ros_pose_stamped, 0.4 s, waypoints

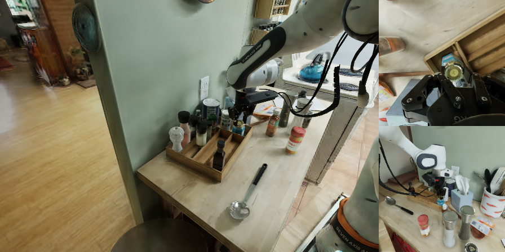R 522 -115 88, -3 -1 -100, 20 98 -1, 48. Camera 40 527 592, 67 -48 -56, -58 -81 0
pose: {position: {x: 0.5224, y: -0.1155, z: 0.0880}, orientation: {x: -0.099, y: -0.995, z: 0.004, w: 0.013}}
gripper: {position: 0.0479}

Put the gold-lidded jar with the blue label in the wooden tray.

pose: {position: {x: 0.5216, y: -0.1216, z: 0.0840}, orientation: {x: -0.091, y: -0.996, z: 0.000, w: 0.001}}
gripper: {position: 0.0082}
